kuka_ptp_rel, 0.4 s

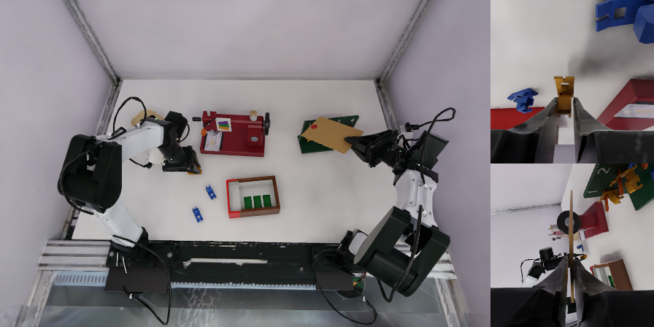R joints -34 67 39 -12 -61 50, 294 -314 211, 80 51 -31, -21 -24 -95, 3. L joints -16 99 59 -48 6 -107, 283 172 46, 0 -11 -99, 100 2 0, 14. Camera -147 -22 874, 48 2 -88, 2 -100 -1

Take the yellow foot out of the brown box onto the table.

R: GRIP(0.0)
L: PTP_REL {A1 -0.14, A2 1.02, A3 -1.36, A4 2.55, A5 -0.17, A6 -0.26}
L: GRIP(0.0)
